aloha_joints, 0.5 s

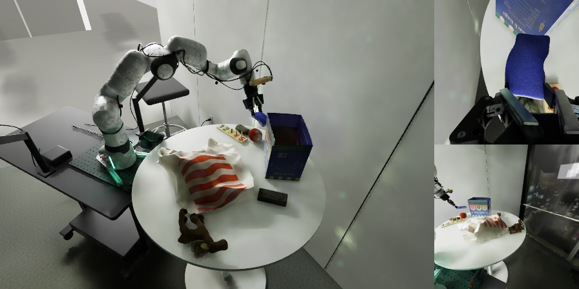R joints 46 41 11 -75 -42 116 -86, 540 546 148, 45 -24 -86, -38 -92 6, 55. Camera 941 -609 857, -39 68 -62, 87 50 0
[0.810, 0.716, 0.184, -1.315, -0.735, 2.017, -1.502, 0.62]

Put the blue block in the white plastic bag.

[0.715, 0.406, 0.234, -1.720, -0.657, 2.114, -1.566, 0.17]
